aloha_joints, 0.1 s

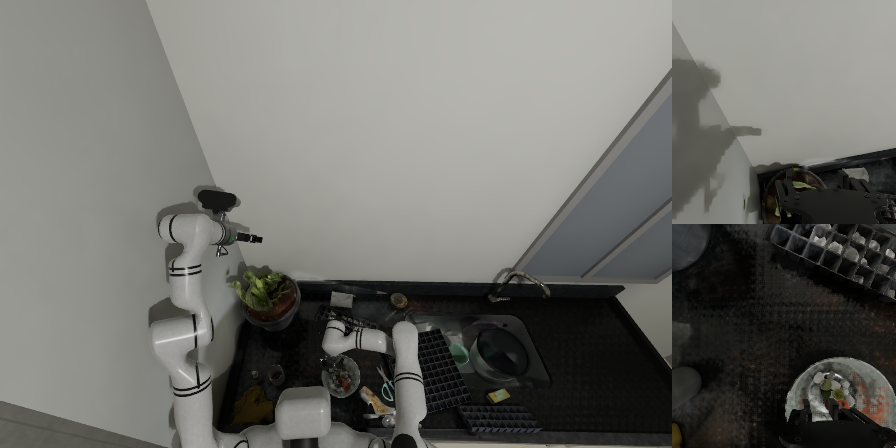R joints 78 93 -145 -82 -99 -77 253, 295 -45 93, 0 3 -100, 11 -99 -3, 27. L joints -125 -57 86 1 143 99 -170, 523 225 592, 61 -7 -79, -16 -99 -3, 62. Camera -53 -57 1255, 70 1 -72, 2 -100 1
[-2.187, -0.995, 1.507, 0.011, 2.501, 1.733, -2.965, 1.00, 1.359, 1.622, -2.536, -1.433, -1.734, -1.335, 4.408, 0.43]

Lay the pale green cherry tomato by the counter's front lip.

[-2.187, -0.995, 1.507, 0.011, 2.501, 1.733, -2.965, 1.00, 1.333, 1.602, -2.546, -1.453, -1.740, -1.324, 4.360, 0.44]
